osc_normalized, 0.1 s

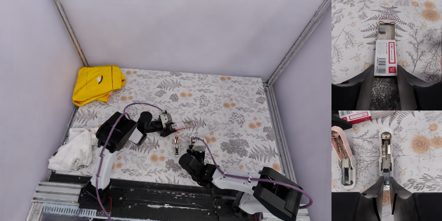R 235 -98 52, 86 4 -50, 5 -100 0, 12. L 378 3 18, 33 -92 -22, -94 -34 -1, 37. Camera -106 25 987, 52 3 -86, 8 -100 2

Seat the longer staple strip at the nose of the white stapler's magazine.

[0.000, -0.003, -0.005, -0.006, 0.000, -0.001, 0.80, 0.000, 0.000, 0.000, 0.000, 0.000, 0.000, 0.24]
